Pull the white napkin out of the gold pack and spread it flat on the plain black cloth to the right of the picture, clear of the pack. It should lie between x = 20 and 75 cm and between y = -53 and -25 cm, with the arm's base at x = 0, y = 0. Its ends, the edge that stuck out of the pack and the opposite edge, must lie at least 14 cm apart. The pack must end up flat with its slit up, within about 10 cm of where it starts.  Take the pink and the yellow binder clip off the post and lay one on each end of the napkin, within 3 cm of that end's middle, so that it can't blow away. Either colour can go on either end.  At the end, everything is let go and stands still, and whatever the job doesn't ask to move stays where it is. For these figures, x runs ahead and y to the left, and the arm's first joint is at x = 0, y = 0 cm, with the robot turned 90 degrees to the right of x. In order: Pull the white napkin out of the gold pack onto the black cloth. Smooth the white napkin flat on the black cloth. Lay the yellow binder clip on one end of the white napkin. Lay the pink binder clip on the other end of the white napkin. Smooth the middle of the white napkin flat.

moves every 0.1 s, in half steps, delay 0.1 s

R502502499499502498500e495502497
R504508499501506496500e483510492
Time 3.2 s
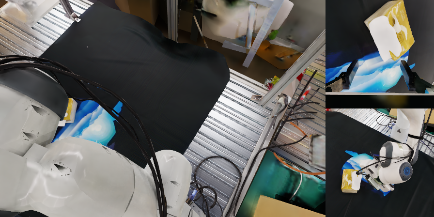C565 R383694322537583542547444568081e447566269

R508514500503514489500e467520480
R510516497508520483500e447534465
R505512495512526478500e431546447
R491504490516528477500e420556429
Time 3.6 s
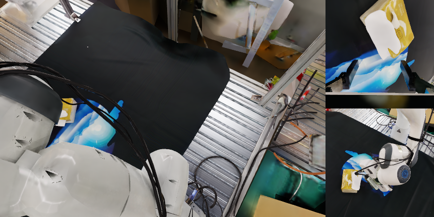C565 R386696323544580541549441564081e444568266

R478488488521528480500e419564411
R465472485526526482500e426566398
R453456482530522488500e437564393
R448446477529518492500e451558398
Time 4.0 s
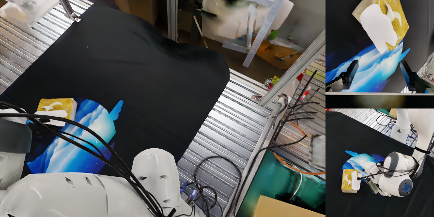C565 R386694320557571541550430551081e435574255

R448448477524514495500e465550410
R460458482518510499500e475538434
R473474493512506499500e483526461
R487488499506506500500
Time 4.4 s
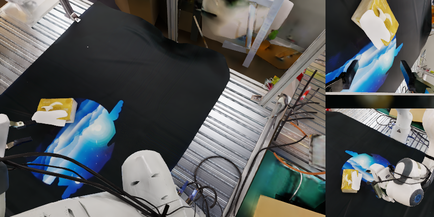C565 R379687316561565546551424541081e430580243

R495496504502506499500
R499496504500506500500
R496496501
R496496499
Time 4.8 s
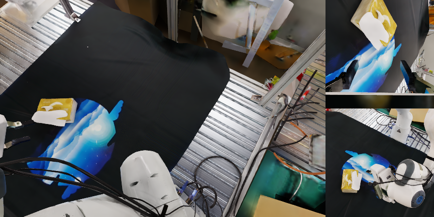C565 R379686316561564546551423539081e429581241

R496498499
R496500501
hold
hold
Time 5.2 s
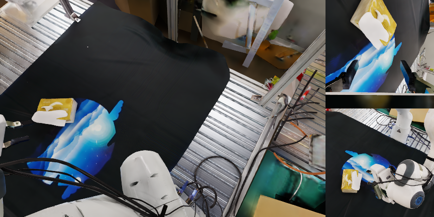C565 R378686316562564545552424538081e429582241

hold
hold
hold
hold
hold
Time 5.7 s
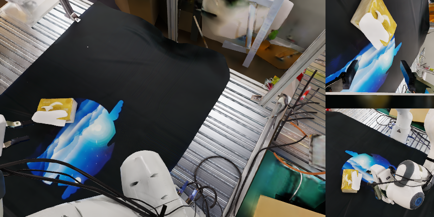C565 R378686317562564545552423538081e429582241

hold
hold
R504504505500484500500
R506512513502470499500
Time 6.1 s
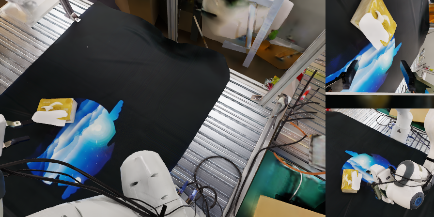C565 R378686317562564545551423539081e429582241

R510518520502456501500
R519522524504450501500
R529522521502446499500
R532520516500446500500
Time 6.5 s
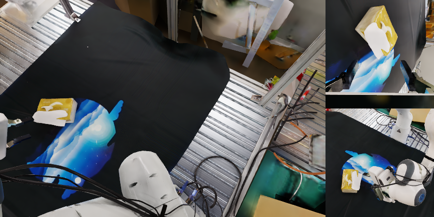C565 R376689321553562558543422545081e430581239

R531520514496446501500
R530520510496446501500
R529522508494446502500
R530524504494446502500
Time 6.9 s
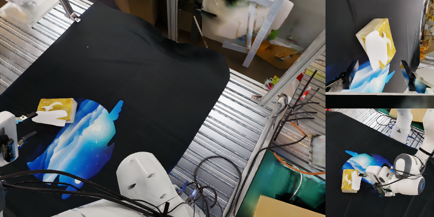C565 R378692326537560571529420553081e433578237

R528518494494462502500
R528520488492466502500
R521518488493466504500
R518518489495466505500
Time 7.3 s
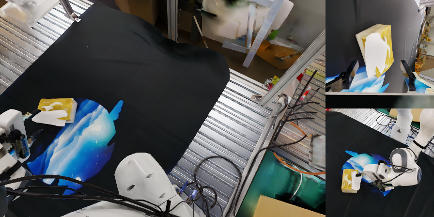C565 R380694329525560576517420557081e436575236

R522520490493468504500
R523522487493468504500
R523524485493468504500
R522522483493474504500
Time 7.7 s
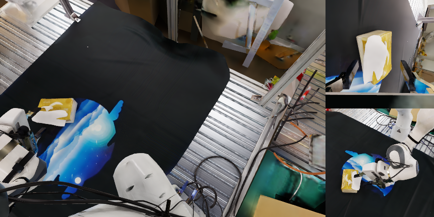C565 R380695331510559580506419559081e437574235

R522522481492484502500
R519520478494490502500
R514518477494494502500
R512518478495494504500
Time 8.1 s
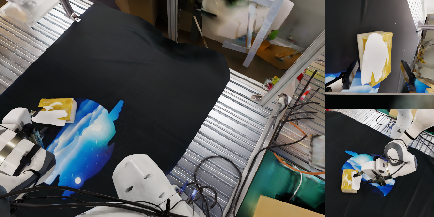C565 R381696332504560580502420560081e437574235

R513518480495496504500
R516516483
R511510489
R505504495
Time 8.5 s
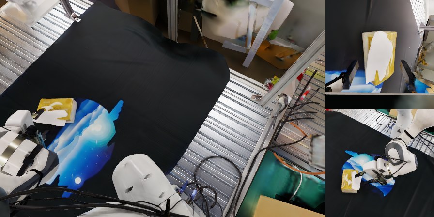C565 R382698330502561579501421561081e437574234

R499498498
R498496501
R498496501
hold
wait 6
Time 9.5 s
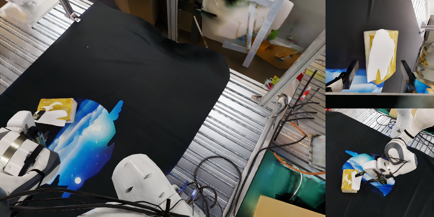C565 R383698329502561579502421561081e438574234

hold
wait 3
R502514514
R501528527
R502532545
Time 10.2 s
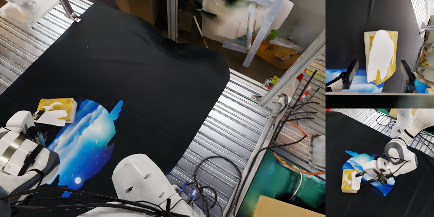C565 R383698329502562579502421562081e438574235

R500538560
R495534564
R490528561
R486522546
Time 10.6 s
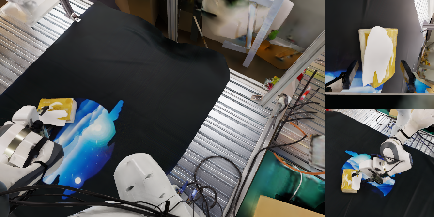C565 R385700335502563578502422562081e435575237

R483518530
R483502515
R486486508
R487470506
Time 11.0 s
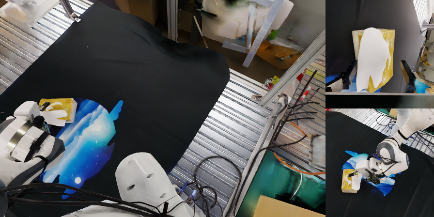C565 R384700339502562578502422562081e434577238

R490456503
R492460502501496498460
R496472499501496496460
R501486498499498496460
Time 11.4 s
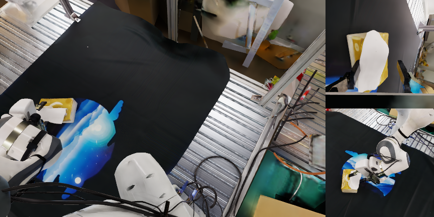C565 R382696339501562579503421562059e435575238

R508496498501498496460
R510498497501500496463
R510500499501500496479
R508498498
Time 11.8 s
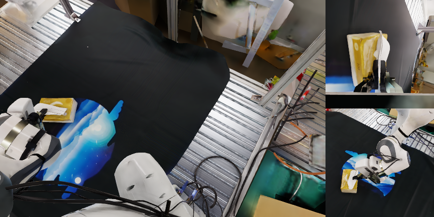C565 R382695339501562579502421562001e436574239

R504498499
hold
hold
R500480500
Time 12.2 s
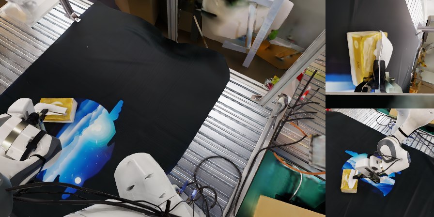C565 R383695339501561579501421561000e437573239

R500464500
R501438502
R502420499
R501406498
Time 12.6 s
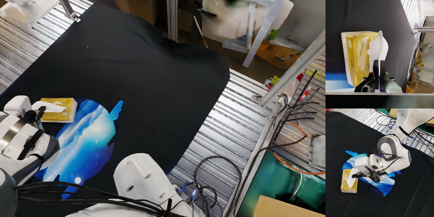C565 R382689340501560580500420560000e440570239

R503400495494502502500
R502400493494502502500
R502404493492502502500
R502410493493502504500
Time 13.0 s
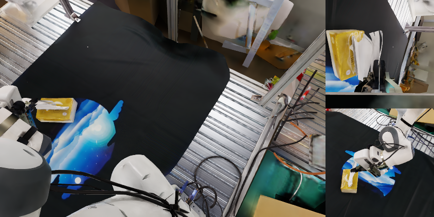C565 R383674341502559581500419559000e452561244

R498416494493500504500
R496442495495500504500
R493464496497498505500
R489480499
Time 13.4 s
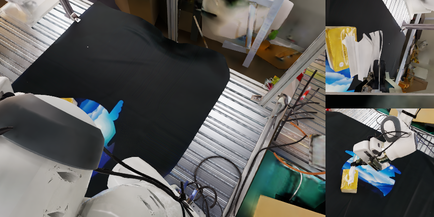C565 R384664341504562578500421562000e464555251

R487486504
R485486504505498503500
R481482507505498505500
R481482507505498505500
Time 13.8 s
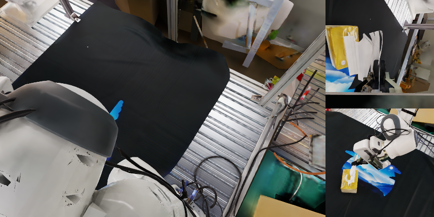C565 R385664340503563577500422563000e467554254

R484484509505500505500
R488486508
R491492505
R497496503
